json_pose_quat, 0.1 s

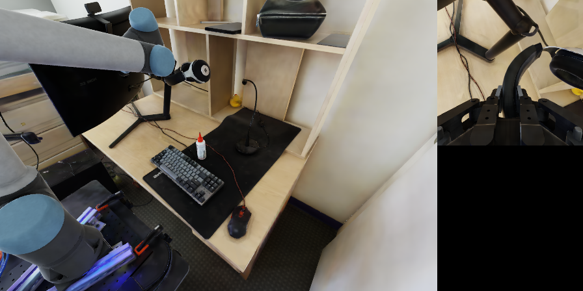R 626 214 327, 44 36 -82, 88 -36 31, 17. Camera 101 -463 630, 61 44 -66, 59 -81 0
{"arm": {"position": [0.626, 0.214, 0.327], "rotation": [0.017, -0.771, -0.564, -0.297], "gripper": 0.017}}

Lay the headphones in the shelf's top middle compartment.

{"arm": {"position": [0.630, 0.216, 0.437], "rotation": [-0.042, -0.810, -0.466, -0.352], "gripper": 0.000}}
